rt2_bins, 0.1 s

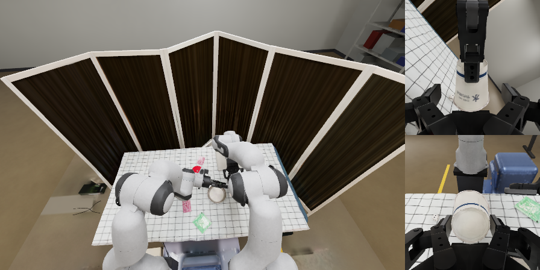R 438 -210 187, -81 -7 -58, -9 100 0, 54. L 422 -158 178, -14 -98 -15, -57 -5 82, 85. Camera -40 -45 1158, 68 3 -73, 2 -100 -3

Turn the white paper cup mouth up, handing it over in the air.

0 128 128 128 128 128 128 95 126 118 127 128 128 128 0
